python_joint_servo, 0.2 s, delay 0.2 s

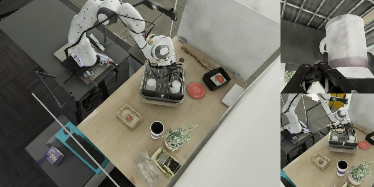R joints 40 36 -20 -102 -66 152 109, 721 216 358, 65 -34 -68, 47 88 0, 67. Camera 999 -508 1687, -29 34 -90, 76 65 1
arm.servo_j([0.690, 0.630, -0.344, -1.780, -1.151, 2.652, 1.909])
arm.gripper.move(0.067)

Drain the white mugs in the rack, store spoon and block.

arm.servo_j([0.716, 0.620, -0.358, -1.791, -1.150, 2.645, 1.912])
arm.gripper.move(0.026)
